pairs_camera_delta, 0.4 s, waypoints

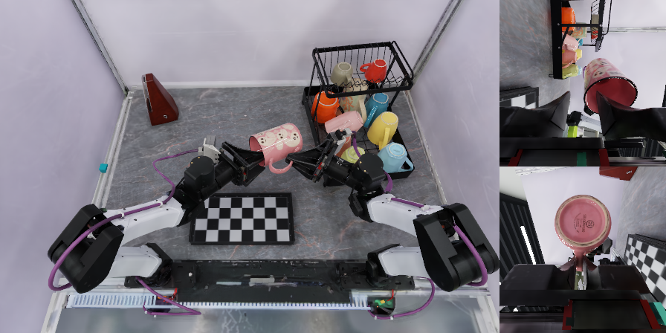R 110 -24 802, -87 -46 18, -12 54 83, 15. L 30 -15 850, 71 -53 46, 10 -56 -82, 55. Camera 942, -3 -50 -87

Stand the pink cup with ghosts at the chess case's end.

R: position x=+1 y=-1 z=+0 rotation rx=+0.0 ry=+0.2 rz=+0.5 grip=-15 | L: position x=+1 y=-7 z=+1 rotation rx=+0.5 ry=+0.1 rz=-1.3 grip=-55
